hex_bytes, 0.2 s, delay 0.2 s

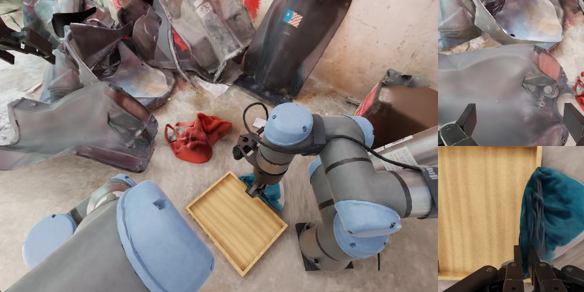R 133 604 250, 0 100 0, 71 0 70, 9. L -427 330 455, -2 89 46, 100 0 3, 87. Camera 755, 2 83 55, 100 -2 0

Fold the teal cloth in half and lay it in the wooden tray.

81576D7FE8138007F3FFE800800800800800800010
